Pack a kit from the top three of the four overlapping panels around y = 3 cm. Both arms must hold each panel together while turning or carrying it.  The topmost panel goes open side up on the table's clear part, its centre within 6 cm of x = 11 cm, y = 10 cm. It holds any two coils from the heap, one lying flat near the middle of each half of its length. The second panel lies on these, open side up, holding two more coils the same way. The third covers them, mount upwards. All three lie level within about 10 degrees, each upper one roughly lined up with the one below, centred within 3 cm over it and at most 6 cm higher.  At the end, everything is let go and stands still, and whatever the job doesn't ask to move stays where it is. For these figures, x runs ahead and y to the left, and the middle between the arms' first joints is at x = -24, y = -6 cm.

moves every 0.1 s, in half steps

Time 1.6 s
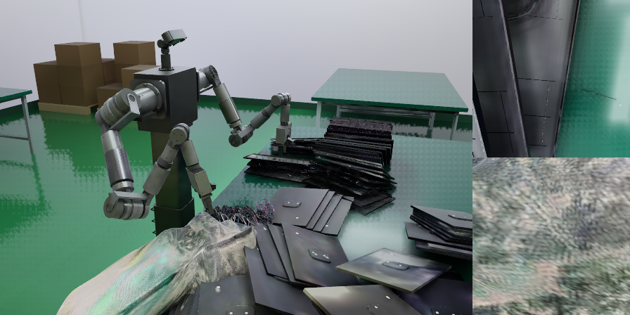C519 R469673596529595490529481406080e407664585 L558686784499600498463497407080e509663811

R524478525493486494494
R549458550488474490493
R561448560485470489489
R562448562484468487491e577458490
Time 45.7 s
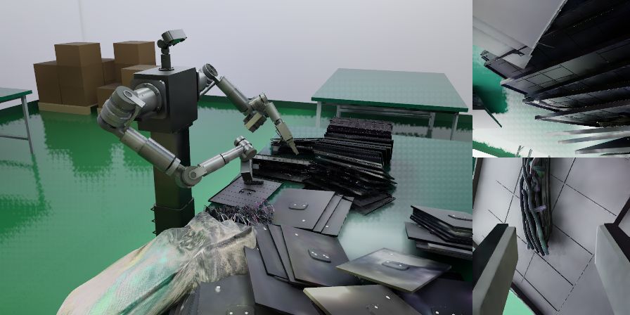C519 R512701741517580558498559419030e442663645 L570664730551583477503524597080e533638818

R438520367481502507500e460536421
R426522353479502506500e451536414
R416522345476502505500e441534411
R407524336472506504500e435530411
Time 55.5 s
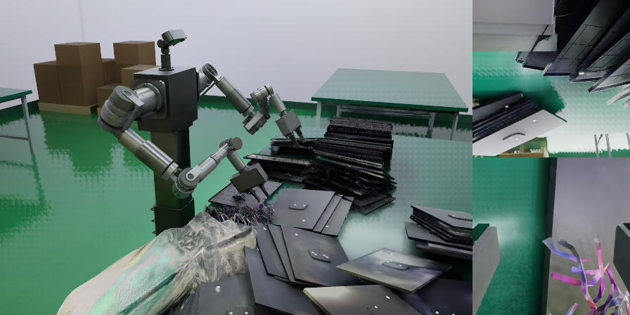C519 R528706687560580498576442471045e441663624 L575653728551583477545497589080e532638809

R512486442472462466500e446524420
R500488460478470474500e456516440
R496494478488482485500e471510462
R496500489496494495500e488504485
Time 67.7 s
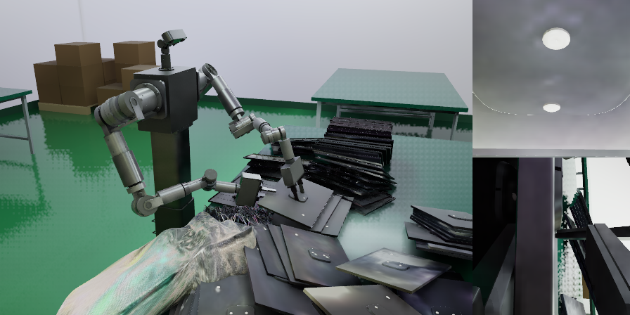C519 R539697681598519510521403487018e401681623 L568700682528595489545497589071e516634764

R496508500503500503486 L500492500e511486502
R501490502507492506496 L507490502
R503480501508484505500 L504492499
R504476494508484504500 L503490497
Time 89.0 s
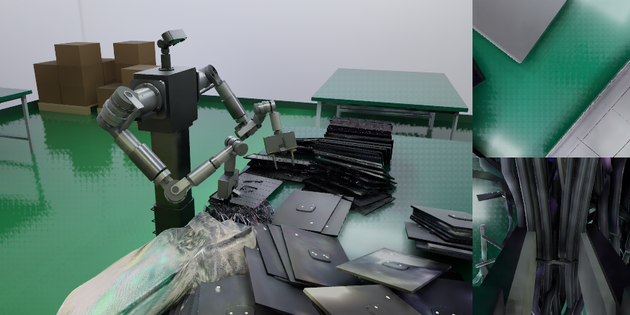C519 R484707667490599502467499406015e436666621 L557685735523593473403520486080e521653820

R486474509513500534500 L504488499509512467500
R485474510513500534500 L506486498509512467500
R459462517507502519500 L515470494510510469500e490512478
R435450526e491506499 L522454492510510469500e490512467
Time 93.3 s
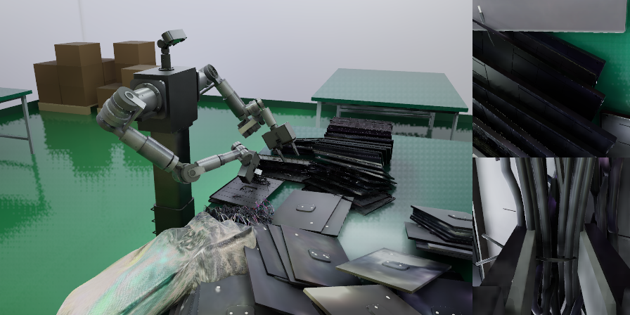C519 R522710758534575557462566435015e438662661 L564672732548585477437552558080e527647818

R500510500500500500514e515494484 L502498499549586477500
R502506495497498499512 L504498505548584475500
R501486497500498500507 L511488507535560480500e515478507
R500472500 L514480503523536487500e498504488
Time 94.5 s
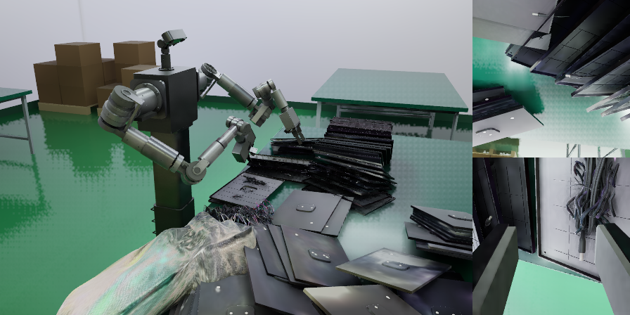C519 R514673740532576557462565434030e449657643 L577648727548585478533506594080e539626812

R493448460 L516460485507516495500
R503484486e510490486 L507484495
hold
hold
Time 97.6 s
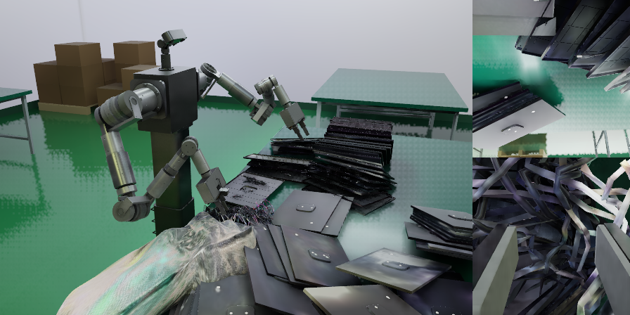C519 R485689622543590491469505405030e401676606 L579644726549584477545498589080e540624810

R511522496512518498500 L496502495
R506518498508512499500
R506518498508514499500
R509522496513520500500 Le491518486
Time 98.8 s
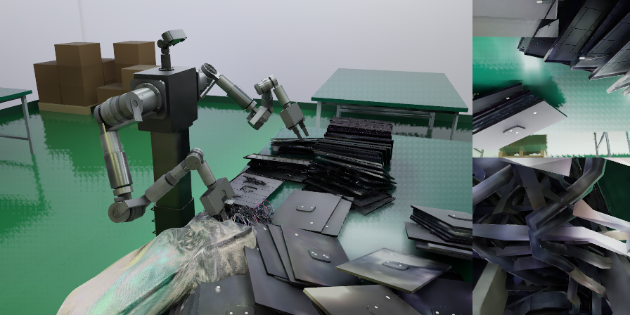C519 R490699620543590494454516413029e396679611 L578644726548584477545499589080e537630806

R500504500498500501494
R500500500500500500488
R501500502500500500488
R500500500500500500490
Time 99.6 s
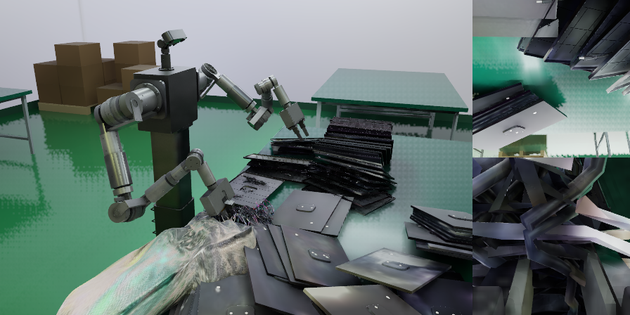C519 R490700620543590494454516413015e396679612 L579644726548584477545499589080e536630806

R496492501500500500504 L502494499
R494484502 L504490499
R494464502 L509482496
R491448504e532490484 L515470494
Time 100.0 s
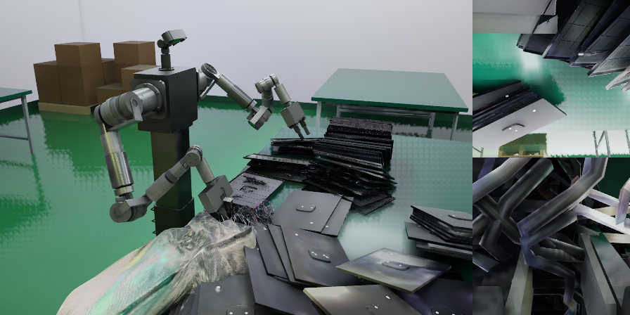C519 R488697621542590493454515412015e397679611 L580642726549584477545499589080e537629805

R500416506e566482482 L524452491
R505390509 L531440486
R516394537 L533434485
R517404568 L534432487
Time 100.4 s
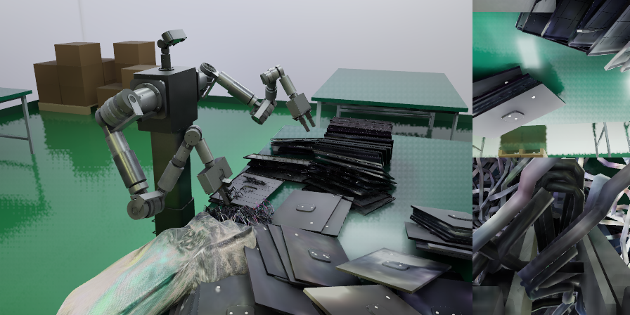C519 R488676626541591493453515413015e416673611 L586630723548585477545498589080e540619801

R513444551 L519458493e504474477
R511478517 L505484496e497496486
hold
hold
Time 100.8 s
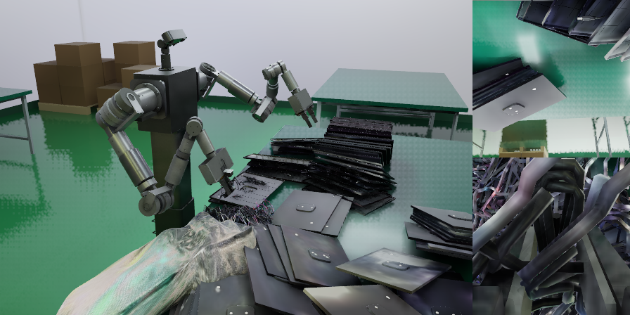C519 R489671631543590494455516412015e424671614 L587626723549584477545499589080e540616798

hold
R504502509500496500500e503500503
R515508529501488504500e510498509
R530514557503478507500e524494519
R542520589504466509500e534490528
R546526617504456511500e542486538
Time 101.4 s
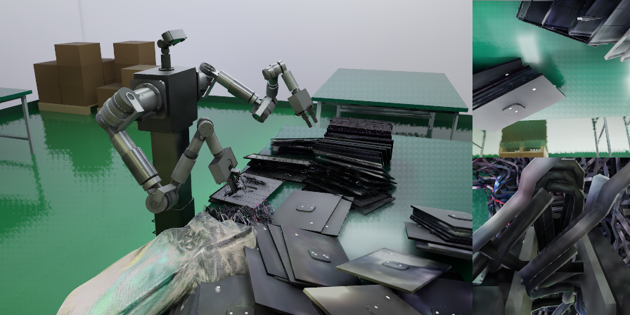C519 R496675645538592503471515405015e429669618 L587626723549584477545499589080e540616798

R545532637503450514500e549482546
R539536650501446515500e554476548
R532540661500442517500e558470553
R520546661498442518500e558466557
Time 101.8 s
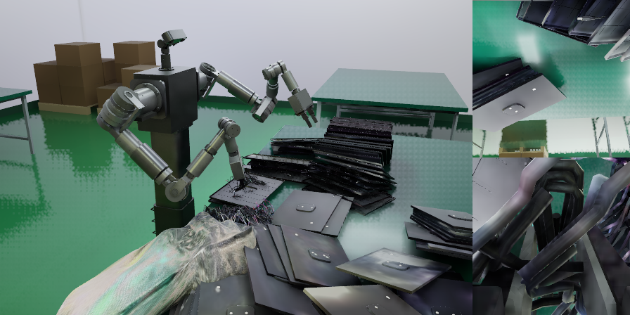C519 R503684676522596517510515402015e440664628 L587626723549584477545499589080e540616798

R509552655497444516500e554464559
R499556639495448515500e549462556
R492558622491454516500e549458556
R489558602488460513500e544456556
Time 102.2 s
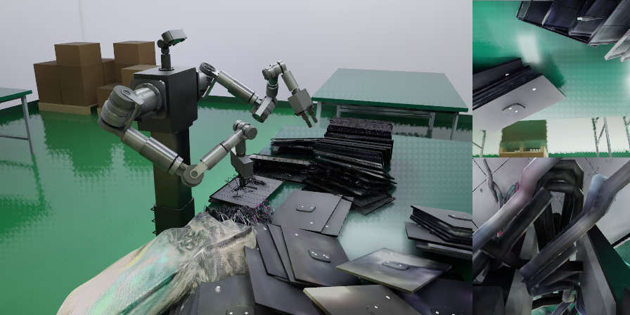C519 R503696704504598518543514411015e450656640 L587626723549584477545499589080e540616798

R492556580488466509500e536460551
R495554560488470509500e530462546
R498546541488476507500e526464541
R502536527489484504500e521470533
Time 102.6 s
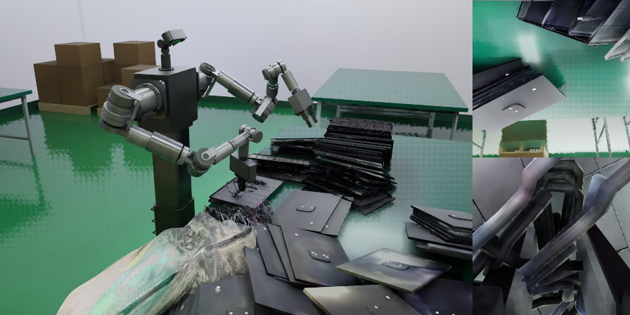C519 R502707716495599509560510420015e456649648 L587626723549584477545499589080e540616798

R503526514493490503500e514480525
R503514507496494501500e507488514
R501506502e502494506
hold
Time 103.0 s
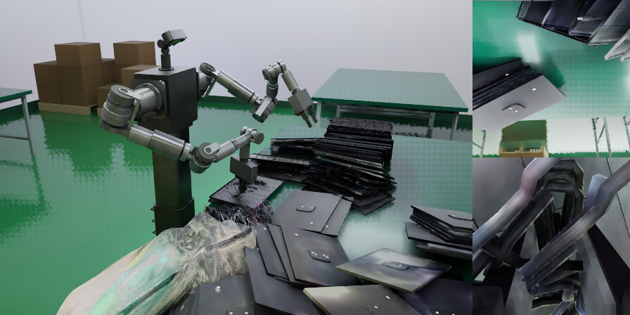C519 R502710717494600507563509423015e457647651 L587626723549584477545499589080e540616798

hold
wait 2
R500510500
R501522502
R498522501
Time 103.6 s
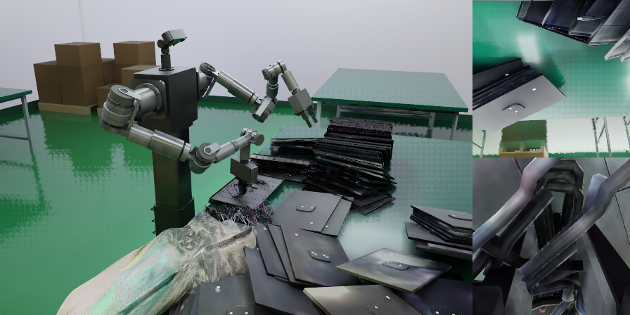C519 R502712717494600507563509423015e457647652 L587626723549584477545499589080e540616798

R497520499e477520519
R500510500500500500514e480518520
R494504507501500502512
hold
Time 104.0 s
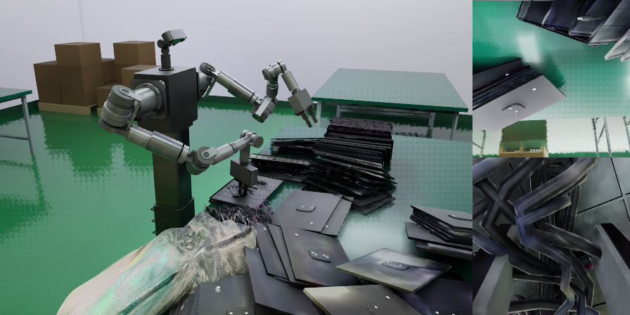C519 R502715717495600506563508423028e454650654 L587626723549584477545499589080e540616798

hold
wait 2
R500488500
R500472500
R500434500500500500518
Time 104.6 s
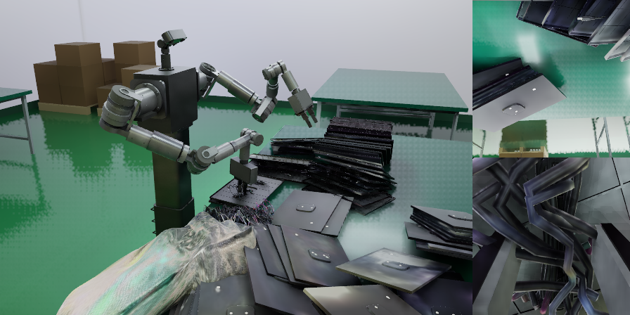C519 R502710716494600505563508423034e455649654 L587626723549584477545499589080e540616798

R501402502502500499518
R505438502
R506484500
Re496504508
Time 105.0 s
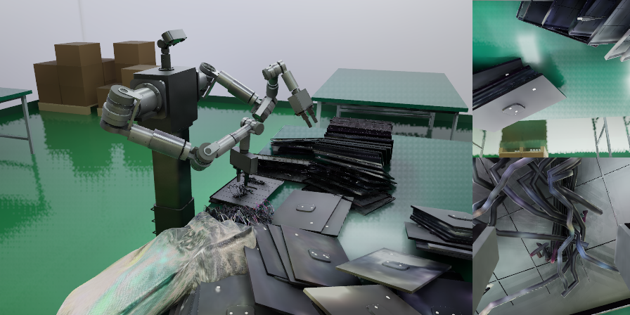C519 R502700717495600506563508423045e458645654 L587626723549584477545499589080e540616798

Re495504508
R497500503
hold
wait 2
R510504492499498496500e499504496
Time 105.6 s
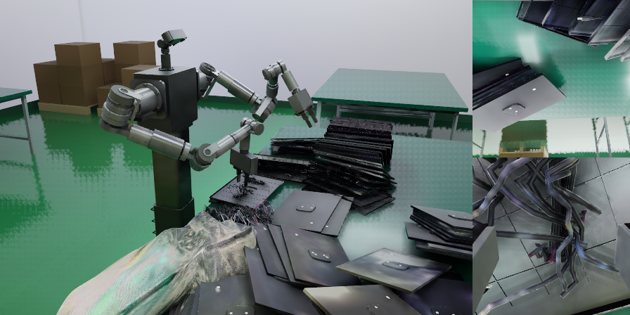C519 R503700717495600506564508423045e457646653 L587626723549584477545499589080e540616798

R535516474498492484500e496512478
R566528448495484470500e489526453
R586536421491474459500e483536432
R596534404486466450500e472542414
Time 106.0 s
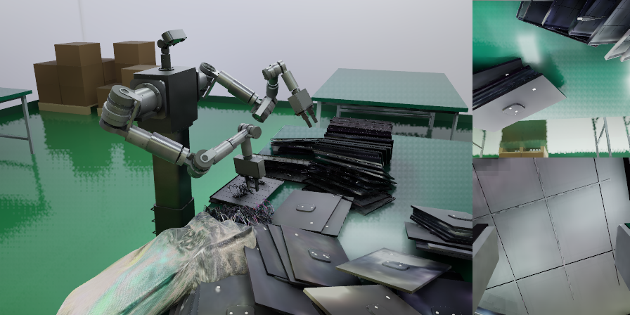C519 R518705706520598503575487435045e454651644 L587626723549584477545499589080e540616798

R593528390478460446500e464546404
R581516391473456446500e454544400
R561506400470456449500e448542402
R540496419469458456500e448534413
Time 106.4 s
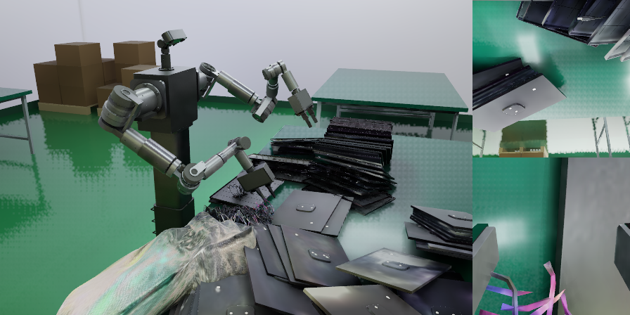C519 R535706686557582499578445469045e446659625 L587626723549584477545499589080e540616798

R522494434470464464500e451526426
R508492454475470473500e459520443
R500498472486484486500e474512465
R497500486496496495500e488506485
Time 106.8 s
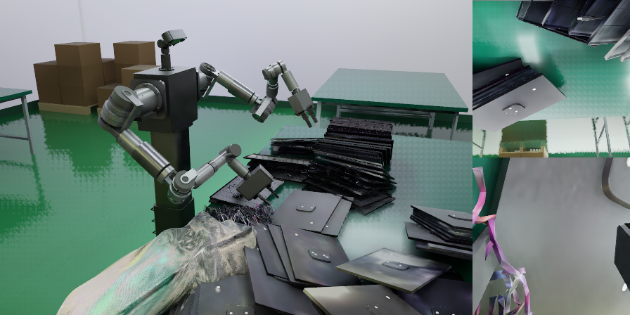C519 R538704678570571499571430492045e439663614 L587626723549584477545499589080e540616798

R499500496
hold
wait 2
L502518489e496506495
L506566459501498502500e487526483
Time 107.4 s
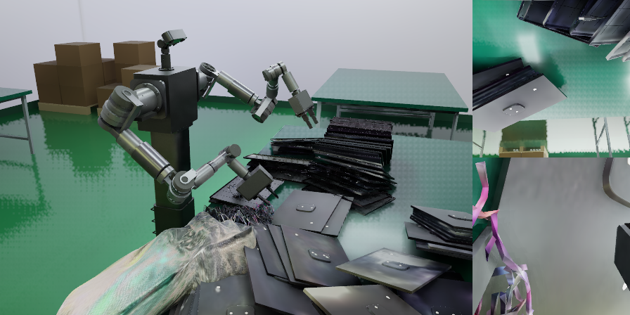C519 R538704678571571499571430492045e439663614 L588630720549584477545499590080e539618797

L505632423500494506500e474550465
L494686400500494506500e458570452
L477724387e445584444
L453736392505502502500e436584443
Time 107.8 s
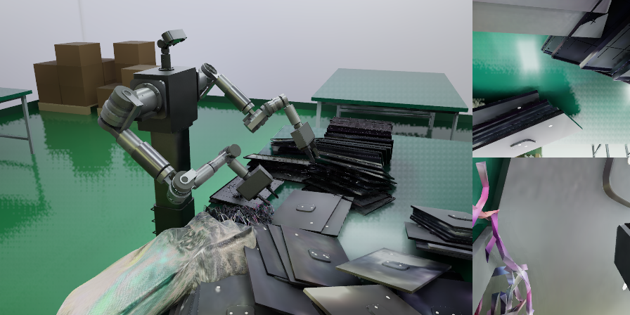C519 R538704678571571499571430492045e439663614 L588668699548585478541500591080e531632788

L434728403504506500500e431578447
L423702415504510499500e432568455
L426654438502510499500e444552465
L446594465502508499500e463532480
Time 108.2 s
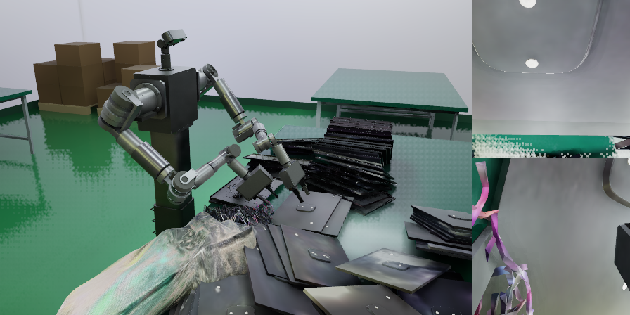C519 R538704678571571499571430492045e439663614 L574705683548584476546499589080e519644780

L477538489e485514493
L495508498
hold
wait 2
L509508495
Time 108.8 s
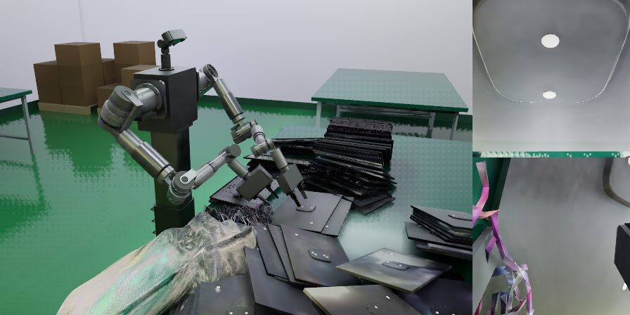C519 R538704678571571499571430492045e438663614 L573708682548585476547498588080e517646779

L518516491
Re476522522 L516516492e476514481
Re469528526 L514514493e467520480
R495506504 L503524490
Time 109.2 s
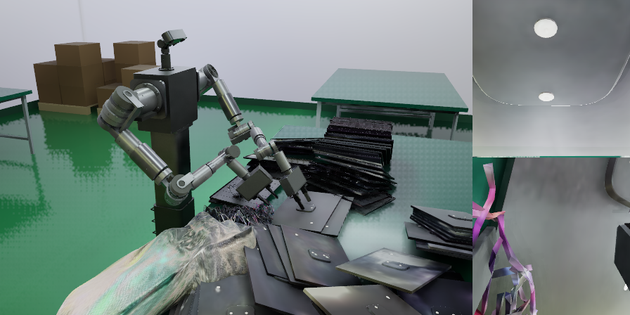C519 R537704678570571499571430492045e435666617 L577711680548584476547498588080e514647775

L502518495
R503498497 L503510497
Re475522524 L504510499e481512490
Re473522525 L502510499e478514491
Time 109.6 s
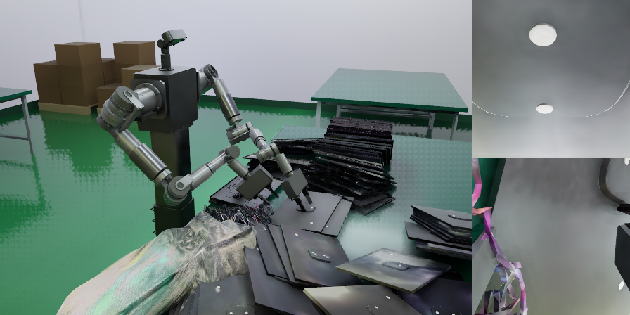C519 R538704678571571499570429493045e434667618 L578713680549584476547497588080e511648774

R494506502 L493512498499498503476
L497504499498500501476
L498502501498500501486
L499504503501500502486
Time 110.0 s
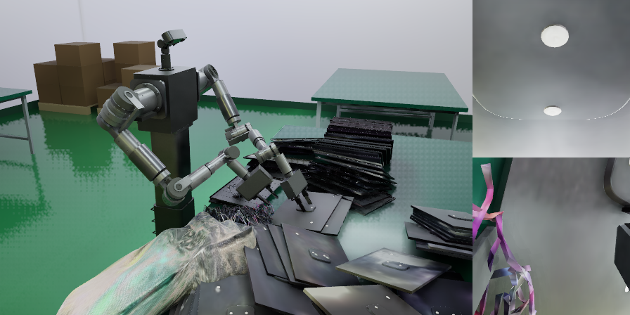C519 R537704678571571499571430492045e433668620 L578713679549584475548498588071e510648773

L499504503501498502486
L499490503502498506490
L496480501504498509490
L497470499504498509490
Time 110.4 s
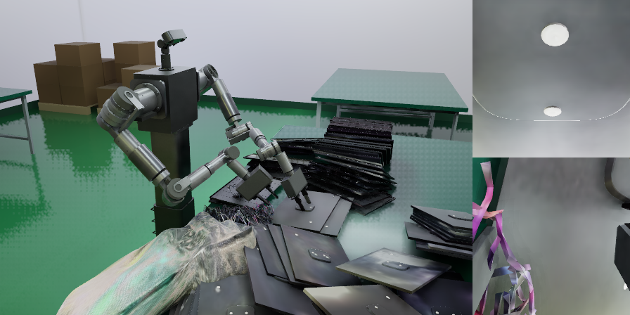C519 R537704678571571499571430492045e432669620 L577712680544587478547498588071e511645771

L497476497503500507490
R504498500500500500509e493506511 L502480495509500518490
R511496500500500500509e497504514 L505480496518500530490
R515506501500500500509 L507474491509498518490
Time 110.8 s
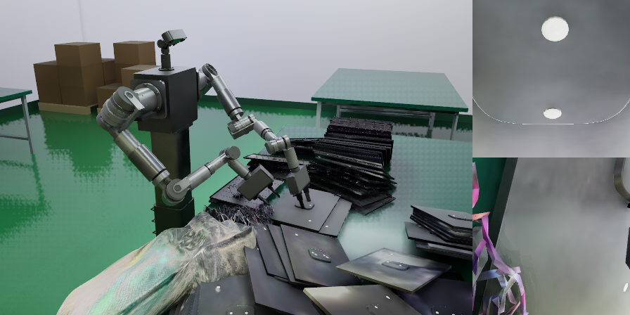C519 R539704678571571499571430492056e432669622 L577709680531594485547498588071e514635763

R519514499500500500506 L505478490
R521518499 L499496498e511486502
R522518500 Le513486501
R522518500 L508498504
